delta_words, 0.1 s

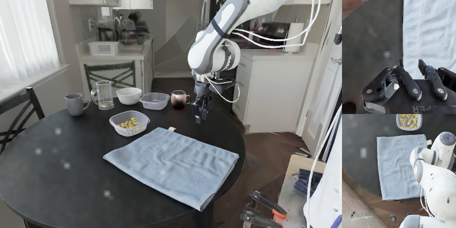R 127 386 811, -1 100 0, -60 0 -80, 42. Camera 508, 0 41 91, 100 0 0

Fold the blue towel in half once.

R left 14 down 32 away 15 ccw 1
